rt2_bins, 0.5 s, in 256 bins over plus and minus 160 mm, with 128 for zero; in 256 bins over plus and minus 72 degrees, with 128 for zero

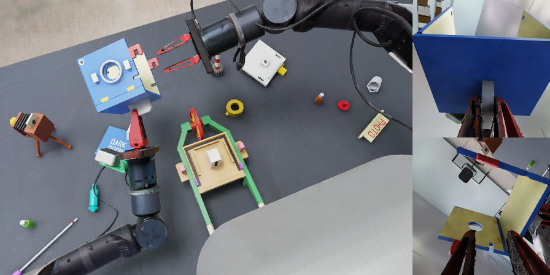R 540 1 323, 11 95 -28, -77 -9 -63, 25. L 481 94 260, 86 -26 43, -36 29 89, 10. Camera 169 79 783, 37 -16 -91, -40 -92 0

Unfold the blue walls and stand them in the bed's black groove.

0 129 127 129 128 128 128 187 139 117 166 144 101 146 255
